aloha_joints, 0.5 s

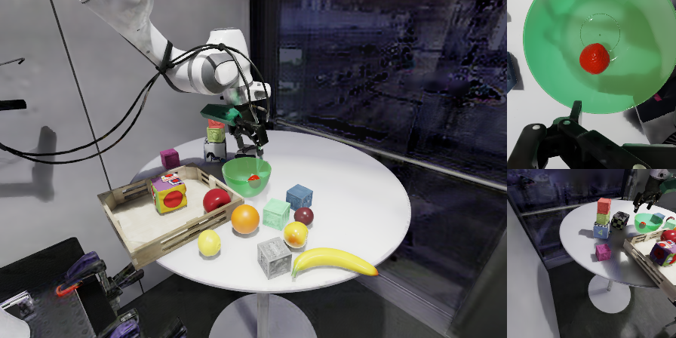R joints 10 25 -4 -106 -2 142 9, 685 56 116, 18 -4 -98, 2 100 -4, 87. Camera 178 -490 459, 60 64 -48, 72 -69 -1
[0.166, 0.430, -0.077, -1.856, -0.039, 2.475, 0.156, 1.00]

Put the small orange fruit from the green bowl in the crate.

[0.227, 0.313, -0.159, -2.107, -0.088, 2.663, 0.412, 1.00]
